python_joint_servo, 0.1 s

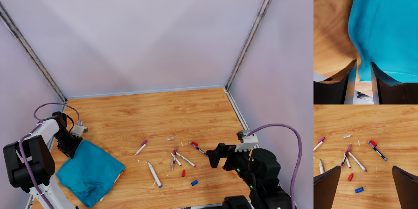R joints 0 21 40 -43 -9 11, 194 -271 215, 90 16 -41, 6 -97 -25, 87. L joints 16 118 84 -57 0 45, 329 425 20, -2 0 -100, -48 -88 1, 24. Camera -46 -12 830, 64 -4 -77, -9 -100 -2
right.servo_j([0.000, 0.375, 0.696, -0.743, -0.150, 0.195])
right.gripper.move(0.087)
left.servo_j([0.278, 2.055, 1.460, -0.989, -0.005, 0.782])
left.gripper.move(0.024)

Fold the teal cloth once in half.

left.servo_j([0.283, 2.059, 1.419, -0.937, -0.004, 0.780])
left.gripper.move(0.000)
